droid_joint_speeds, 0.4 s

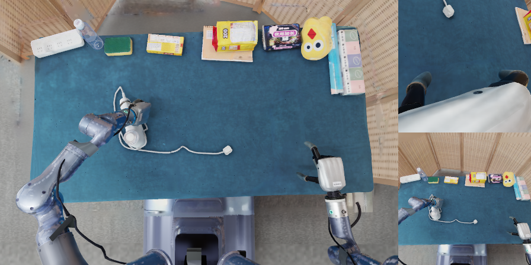R joints 4 -72 0 -82 -92 87 6, 301 -377 145, 39 52 -76, 92 -15 37, 102, tips 13 60 148, 11 155 151, -5 80 82, -21 78 76, -36 78 70. L joints -59 -84 -50 -59 -91 49 264, 475 274 77, 13 74 -66, 22 -67 -71, 29, tips -10 92 125, 5 119 150, 12 75 84, 26 81 77, 40 83 66. Camera 316 -17 1021, 9 1 -100, 1 -100 -1

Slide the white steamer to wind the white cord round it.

[0.00, 0.00, 0.00, 0.00, 0.00, 0.00, 0.00, 0.00, 0.000, 0.000, 0.000, 0.000, 0.000, 0.000, 0.000, 0.000, 0.000, 0.000, 0.000, 0.000, 0.000, 0.000, 0.000, -0.04, -0.08, -0.10, -0.03, -0.16, 0.14, 0.70, 1.00, 0.000, 0.000, 0.000, 0.000, 0.000, 0.000, 0.000, 0.000, 0.000, 0.000, 0.000, 0.000, 0.000, 0.000, 0.000]
